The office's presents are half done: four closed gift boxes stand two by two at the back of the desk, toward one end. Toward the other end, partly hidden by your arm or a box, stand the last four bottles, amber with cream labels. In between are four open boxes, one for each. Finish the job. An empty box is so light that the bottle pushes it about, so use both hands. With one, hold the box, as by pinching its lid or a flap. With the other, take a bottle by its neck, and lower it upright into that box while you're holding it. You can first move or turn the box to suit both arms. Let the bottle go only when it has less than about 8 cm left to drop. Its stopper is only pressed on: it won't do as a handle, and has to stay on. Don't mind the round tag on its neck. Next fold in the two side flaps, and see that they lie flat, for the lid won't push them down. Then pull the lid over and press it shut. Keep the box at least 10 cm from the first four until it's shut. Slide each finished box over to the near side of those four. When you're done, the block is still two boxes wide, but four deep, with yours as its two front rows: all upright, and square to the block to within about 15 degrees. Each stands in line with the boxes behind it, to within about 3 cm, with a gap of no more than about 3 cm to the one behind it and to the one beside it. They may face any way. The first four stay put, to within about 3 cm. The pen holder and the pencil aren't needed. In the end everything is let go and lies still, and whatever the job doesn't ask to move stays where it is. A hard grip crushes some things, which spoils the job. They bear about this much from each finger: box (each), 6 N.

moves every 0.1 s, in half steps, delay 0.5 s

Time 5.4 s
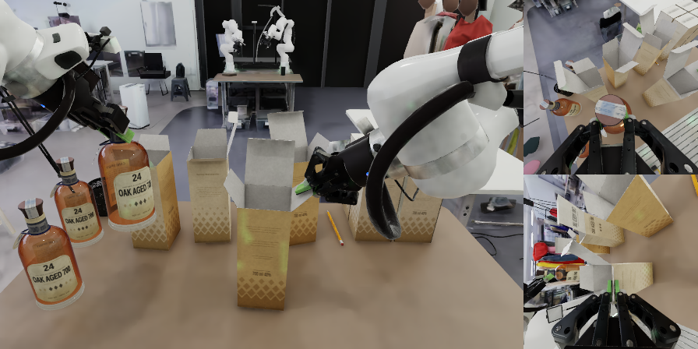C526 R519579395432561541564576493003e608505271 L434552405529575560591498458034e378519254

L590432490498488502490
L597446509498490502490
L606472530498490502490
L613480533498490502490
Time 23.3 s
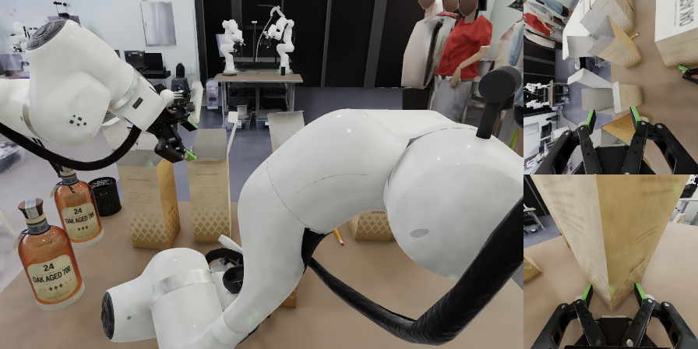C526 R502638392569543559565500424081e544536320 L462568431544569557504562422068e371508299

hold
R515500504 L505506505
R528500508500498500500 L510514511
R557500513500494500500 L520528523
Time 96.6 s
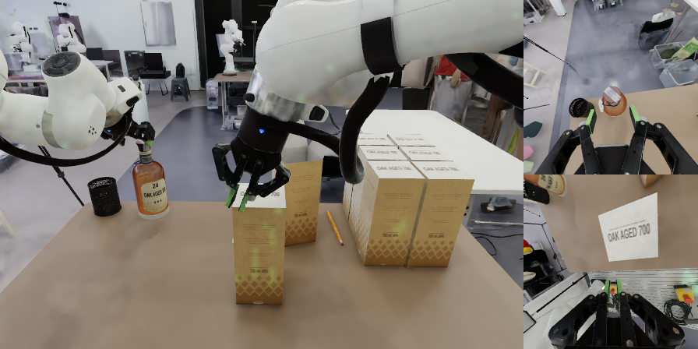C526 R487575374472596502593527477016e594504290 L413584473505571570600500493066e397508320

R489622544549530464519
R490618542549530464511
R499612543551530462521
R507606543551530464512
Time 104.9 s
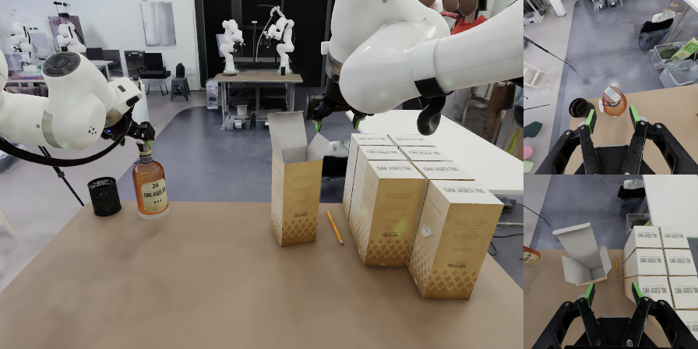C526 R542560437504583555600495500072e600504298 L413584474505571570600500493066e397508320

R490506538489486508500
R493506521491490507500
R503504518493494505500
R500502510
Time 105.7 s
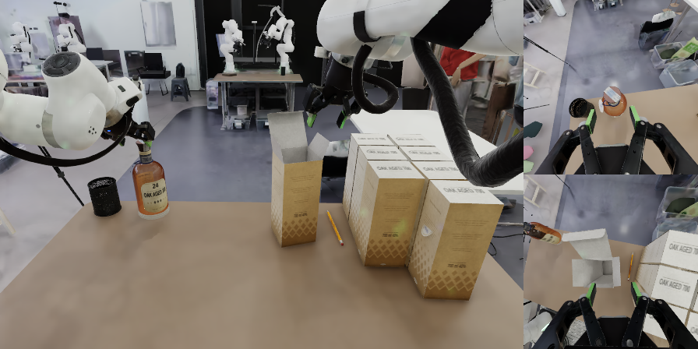C526 R539564451480593530596513524070e579511313 L413584474505571570600500493066e397508320

hold
hold
hold
hold
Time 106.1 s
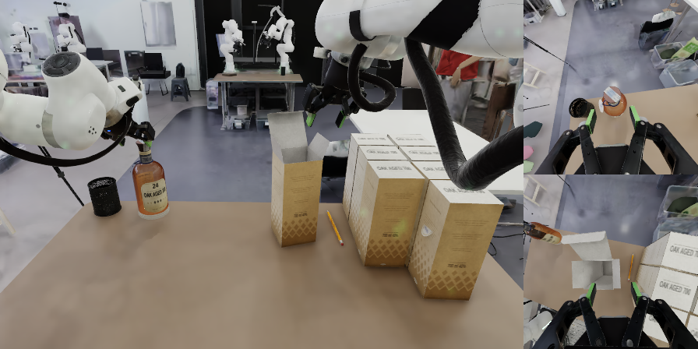C526 R538564452479593530596513525070e578512315 L413584474505571570600500493066e397508320

hold
hold
hold
hold
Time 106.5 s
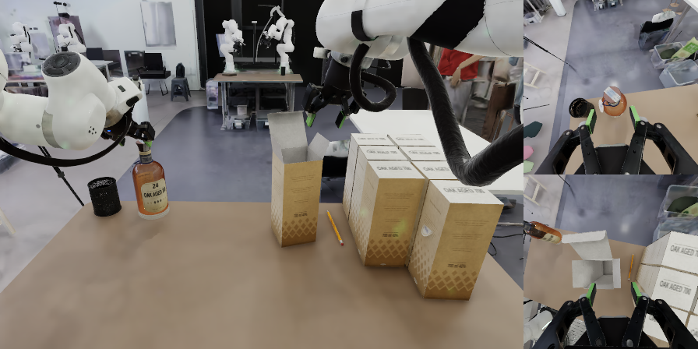C526 R538564452479593530596513525070e579512315 L413584474505571570600500493066e397508320

hold
hold
R498512502 L501514504
R497524507 L501528508
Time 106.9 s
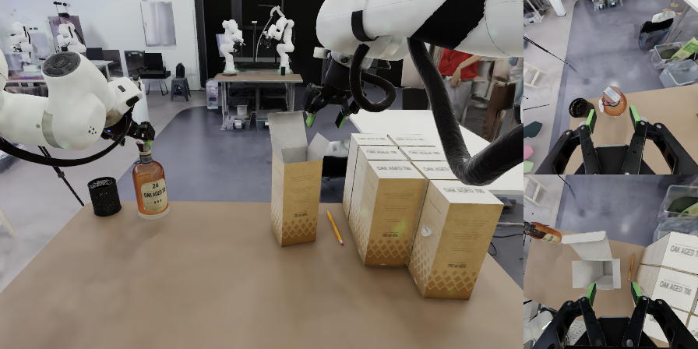C526 R538564452479593530596514525070e579512315 L413584474505571570600500493066e397508320

R492544515 L501546520
R487552520 L502550528
R487550518 L502546538502498500495
R488542516 L505538542502500500495
R493524509 L503524532502500500492
R497512507 L500518522500500500495
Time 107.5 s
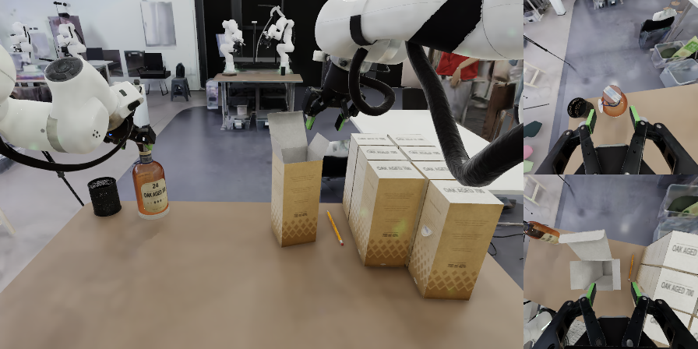C526 R538567453480593530596513524070e578512316 L413588475504572570600500494066e399509323

R498502502500498502460 L502506510500500500460
R500500500500498502460 L501504508500500500460
R500500500500498500460 L498500502502500500460
R498500498500500500460 L500500502502500500460
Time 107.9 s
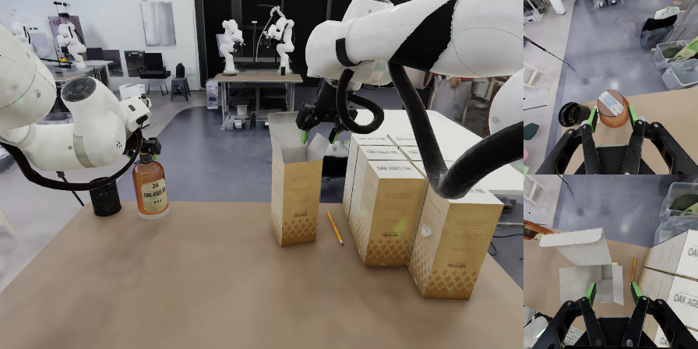C526 R535577456480593530596513524070e575514319 L413597482504571570600500494060e405513331

R500502500500500500460 L500500500500500500464
R500502500500500500462 L500500500500500500466
R500500500500500500471 L500500500500500500466
R500500500500500500481 L500500500500500500466
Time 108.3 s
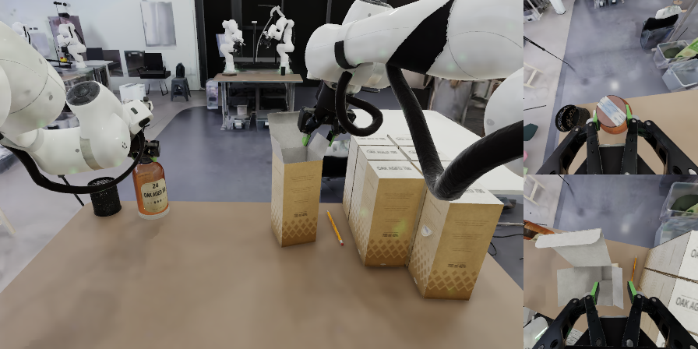C526 R535577456479593530596514525053e575515319 L413599484504571570600500494041e406515335

R500500500500500500490
hold
hold
R491498497 L500490500
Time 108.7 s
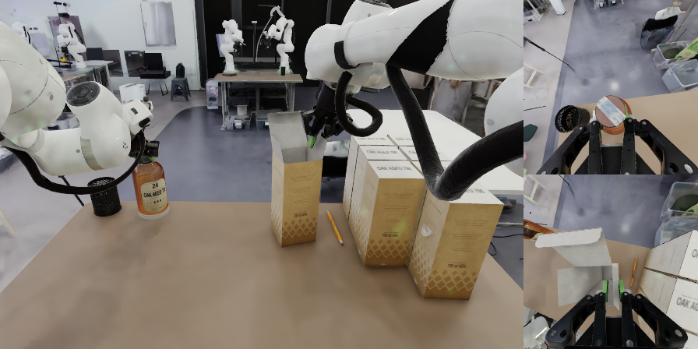C526 R535577456479593530596514525015e575515319 L414599484504571570600500494034e406515335

R483494495 L500478500
R458486489 L500440500
R443482485 L500406500
R424482480 L500378498500502500490
R418484479 L498372498
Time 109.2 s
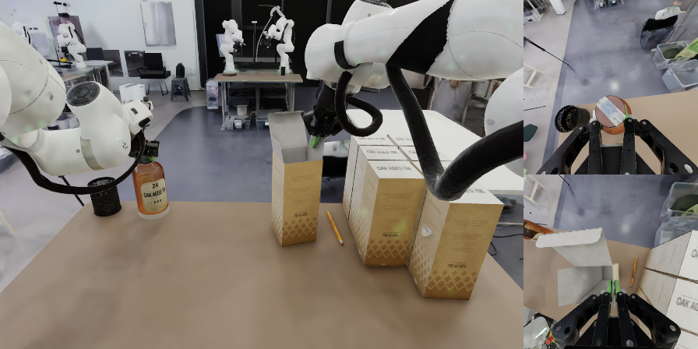C526 R535577456479593530596514525003e574515319 L414599484504571570600500494034e406515334

R416484469 L500364502498502500490
R419484460 L500362500
R432484440500502500497 L500364500
R439484423501504504497 L500366500498500500490
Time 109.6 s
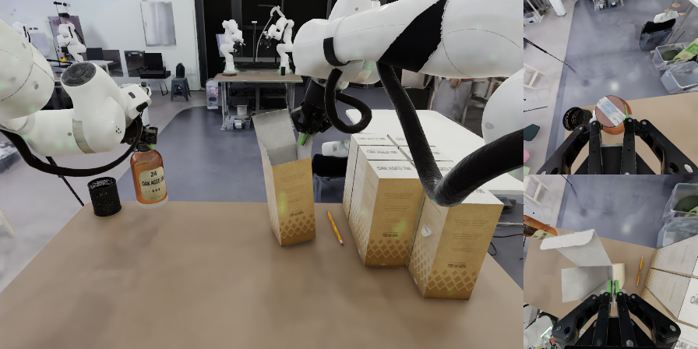C526 R525574454478593530596514526003e572515318 L414587484504571570600500494034e405512330

R447490407498510514497 L500366502
R448496405499516520497 L500362502498502500490
R450504405498522527497 L509376493
R446504403499526533497 L518394483498502500490
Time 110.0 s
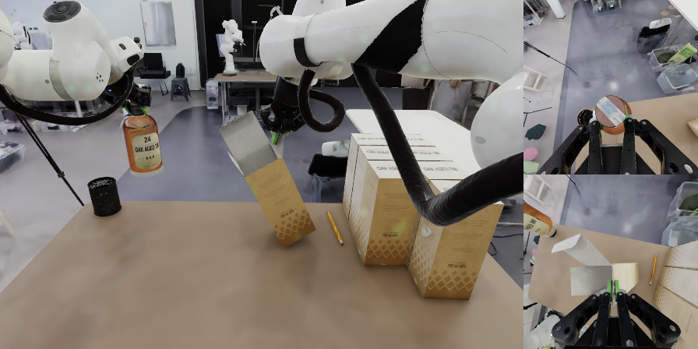C526 R507571446479593530596514525003e569515315 L413559484505572569600500492034e400509323

R453504408497524535497 L541432455
R460504411499522533497 L560458430498500500490
R491510433499516531497 L578486407
R521518452500512528497 L577492401500500500490
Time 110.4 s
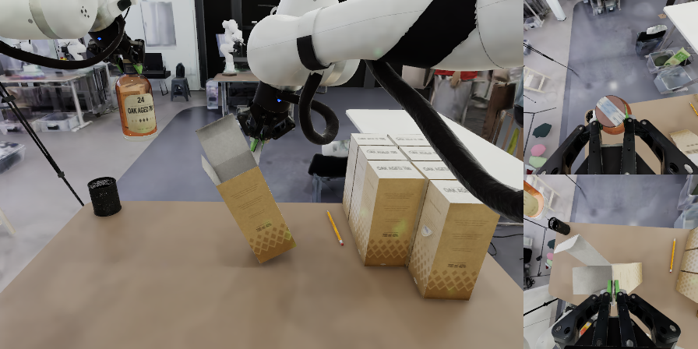C526 R493569424469590531595528514003e579508305 L414529483506573568600500491034e398509321

R564522480500506528497 L577496401500500502490
R579520487502502528497 L581496400500502500490
R590520494502500528497e589508486 L580494402
R588518492502498526497e596516493 L579496400500500500490e486498448
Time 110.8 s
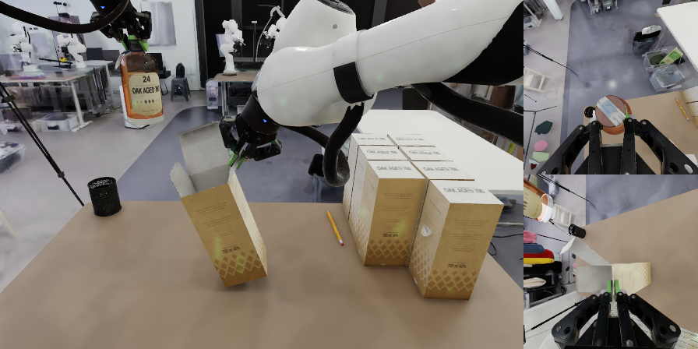C526 R485570408455582535588548500003e593505299 L425520473507575566599499490034e396507317

R582512493501498522497 L579496400e492498453
R582504493501498520497 L580494402500500500490
R574500494502498512497 L578492405
R562502496501500506497 L576494403500500500490
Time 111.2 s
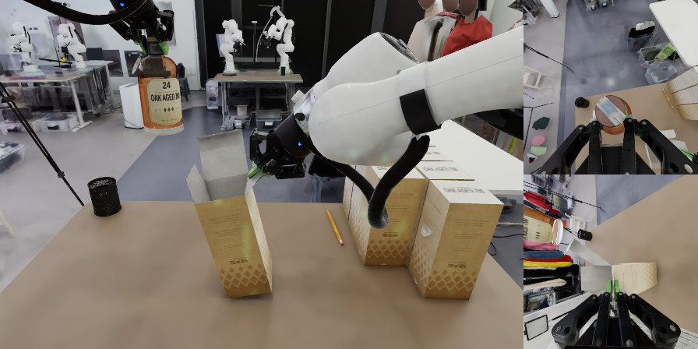C526 R498575404441572537576565496003e610505296 L442520452508575565599499489034e388505305

R544504497 L580492404
R536504496 L578488407500502500490
R524500496 L578482417
R518500497 L577480425
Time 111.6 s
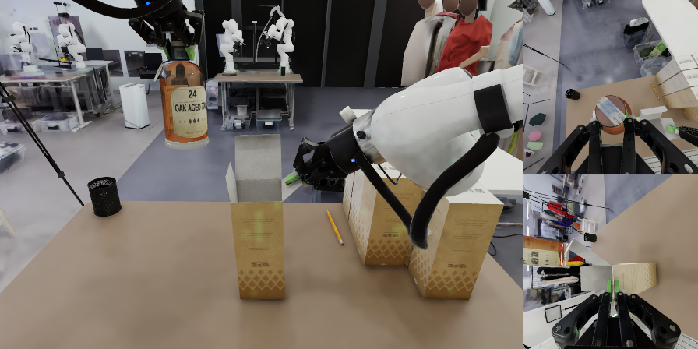C526 R516578403431562537565576497003e629510295 L461521431509576564599499488034e386505296

R506500499 L592484457500500500490
L605490483
L605500512
L600502516500500500490
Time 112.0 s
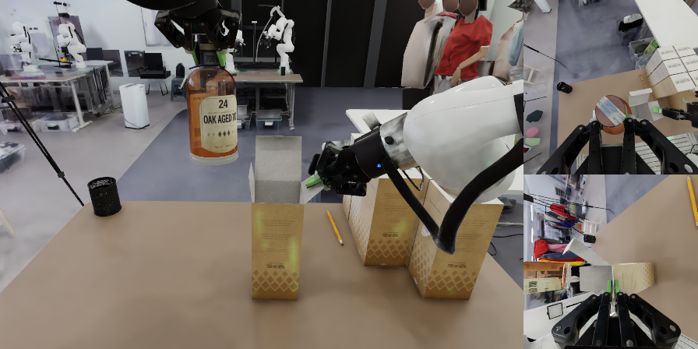C526 R525579402430561538564577496003e637513291 L478520410509577563599499486034e387505292

L567514514
L539526514
L510538513
L502540512
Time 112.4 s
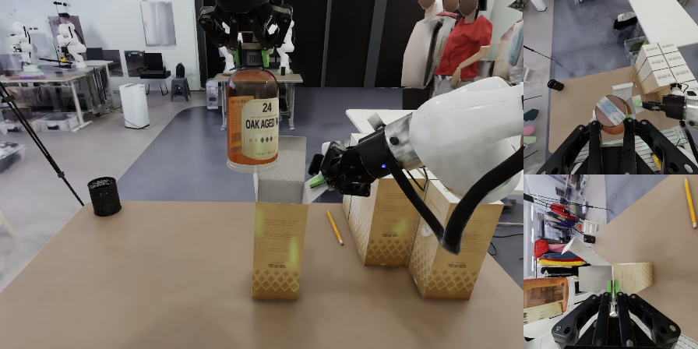C526 R526579402430561538564577496003e638513291 L499520402510578562599499485034e395505297

L498530511
L497516505
hold
L496494501
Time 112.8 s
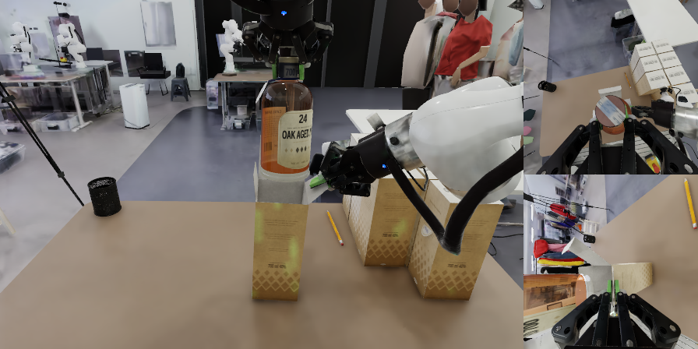C526 R526579402430561538564576496003e638513290 L512526404510579561599499485034e405506304

L498490502
L498490502
L498490502
L498490502
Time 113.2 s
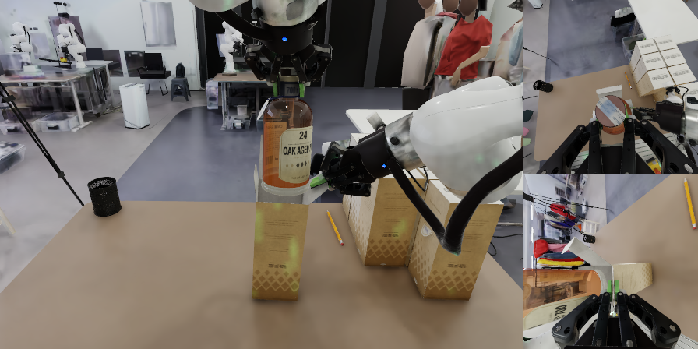C526 R527579402430561538564576497003e638513290 L512533406510579561599499485034e404506304

L498494500
hold
hold
hold
R496500501 L496502501
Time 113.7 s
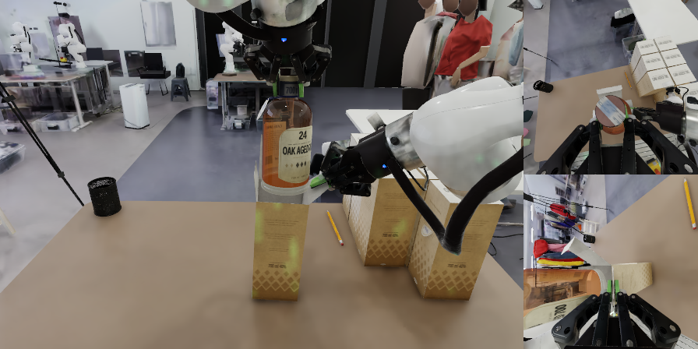C526 R527579402430561538564576497003e638513290 L512533406510578561599499485034e404506303

R492500499 L490506502
R488500500 L486508502
R488500502 L486508502
R490500504 L490506502
R495500505 L492508503
R499500504 L492510503500498500490
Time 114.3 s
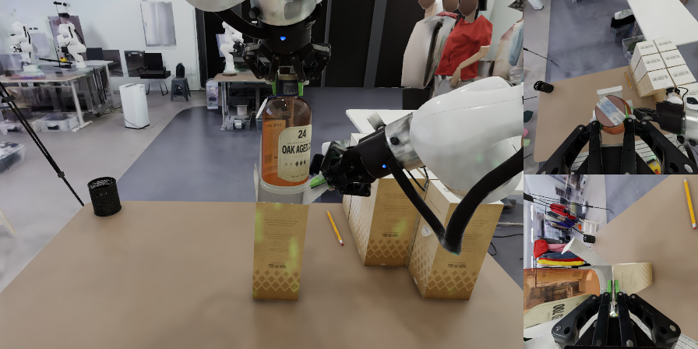C526 R526579402430561538564576497003e638513290 L511533406510578562599499485034e404505303

L494508503
L498508502
L501510506
L499512506
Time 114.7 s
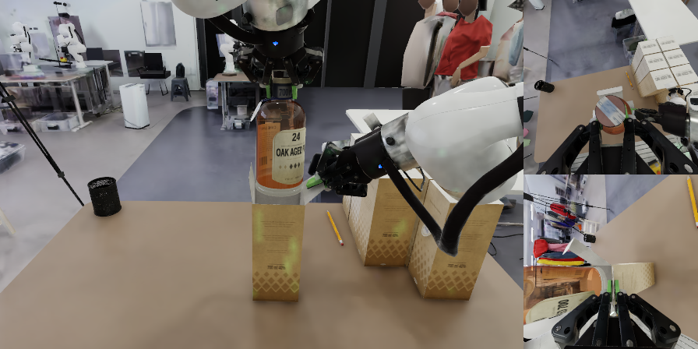C526 R525579402430561538564576497003e637513291 L509534407510578562599499486034e402505302

L501512508
L501510506
L501512506
L501512504
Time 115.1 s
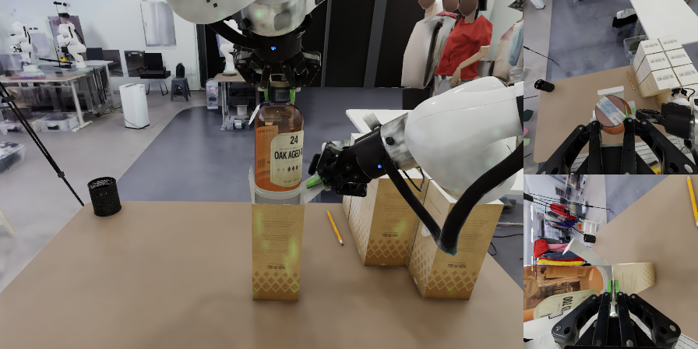C526 R525579402430561538564576496003e637513291 L508536407509578562599499486034e401505302

L502512502
L502510500502500500490
L500512498
L500512498
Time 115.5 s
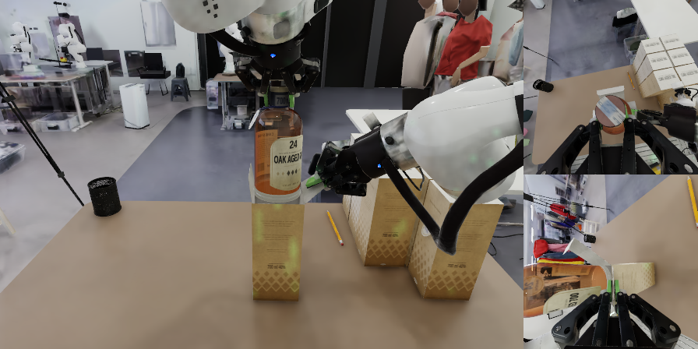C526 R524579402430561538564576496003e637513291 L508539408509578562599499486034e402505302

L498508498
hold
hold
hold
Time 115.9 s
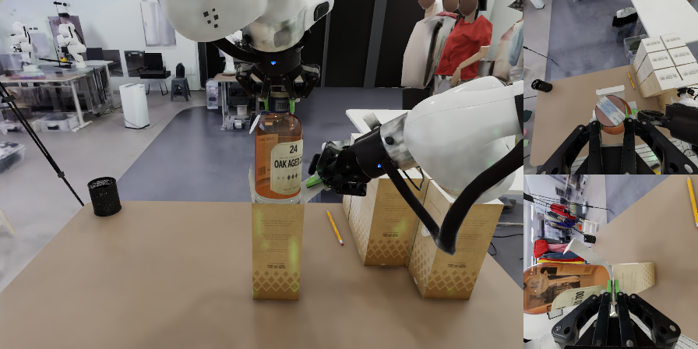C526 R525579402430561538564576496003e637513292 L508541408509578562599499486034e401505302

hold
hold
hold
L500508498502500502490
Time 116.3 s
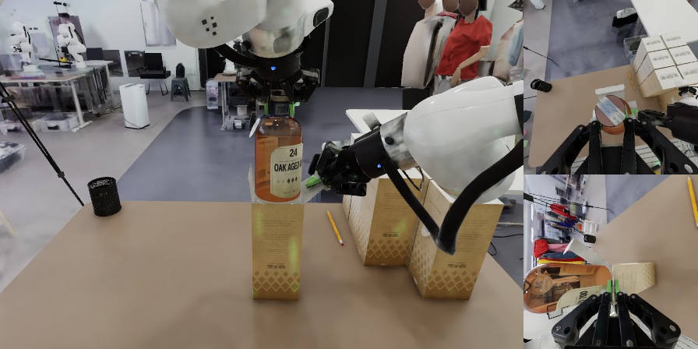C526 R524579402430561538564576497003e637513292 L508542408509577563599499486034e401505302

L501518494504500501490
L500540486510500498490
L501554480512502498490
L497572478512500500490
R500502498 L497578482508500499490
L501588492
L499594496504500499490
